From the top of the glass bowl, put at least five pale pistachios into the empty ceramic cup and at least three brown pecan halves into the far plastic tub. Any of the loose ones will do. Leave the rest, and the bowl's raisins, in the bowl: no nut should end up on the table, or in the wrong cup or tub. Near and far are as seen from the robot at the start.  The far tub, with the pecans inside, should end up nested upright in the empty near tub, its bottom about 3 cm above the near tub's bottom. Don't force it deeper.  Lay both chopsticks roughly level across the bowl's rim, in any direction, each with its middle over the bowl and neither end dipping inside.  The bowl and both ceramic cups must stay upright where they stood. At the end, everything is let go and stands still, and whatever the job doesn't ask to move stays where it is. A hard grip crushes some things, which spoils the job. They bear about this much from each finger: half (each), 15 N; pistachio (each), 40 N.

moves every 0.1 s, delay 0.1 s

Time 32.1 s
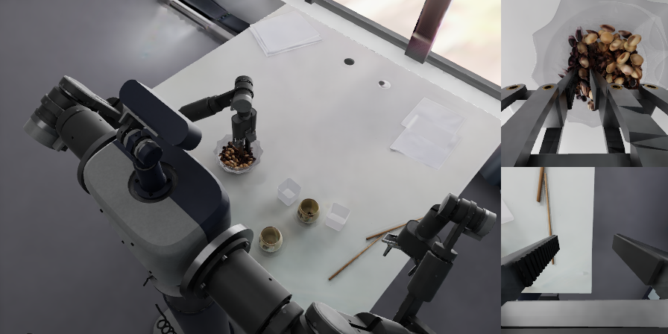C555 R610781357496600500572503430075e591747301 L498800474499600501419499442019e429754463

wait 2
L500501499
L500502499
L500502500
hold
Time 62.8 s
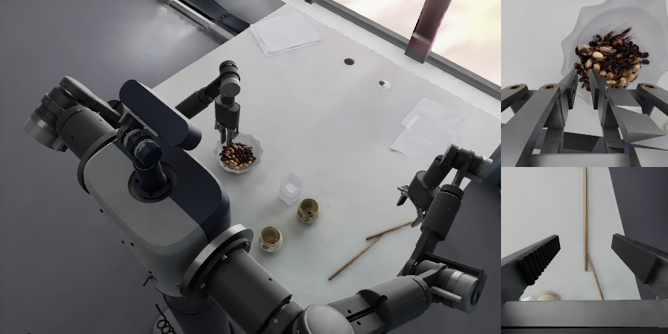C555 R629790401500600503536502407074e599720327 L482793477493600496583503444018e428757459

L497511497e494503500
L498503499
hold
hold
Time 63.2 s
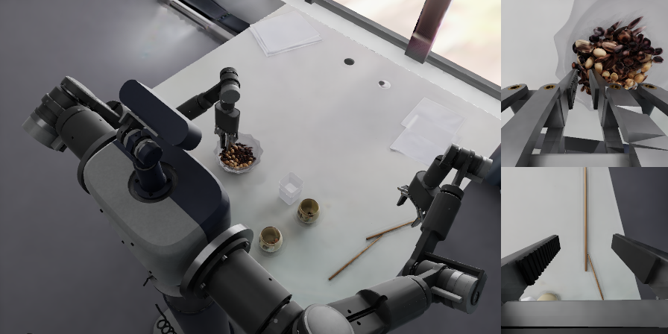C555 R629790401500600503536502407074e599720327 L481797477492600496582504443018e425758459

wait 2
L499501501500500500494
L499501501500500500494
L499501501500500500495
L499501501
L499502500
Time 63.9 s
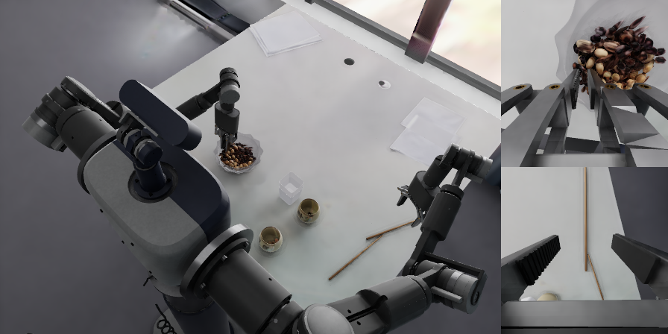C555 R629790401500600503536502407074e599720327 L481797477492600496582504443012e424759459

L500502500
L500502500
L500502500
L499502500
